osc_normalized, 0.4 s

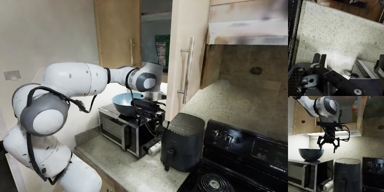R 382 -70 387, -7 7 -99, -22 97 9, 88. Camera -225 -515 836, 75 57 -33, 61 -79 0

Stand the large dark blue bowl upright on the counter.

[0.097, 0.104, 0.045, 0.013, -0.026, -0.116, -0.13]
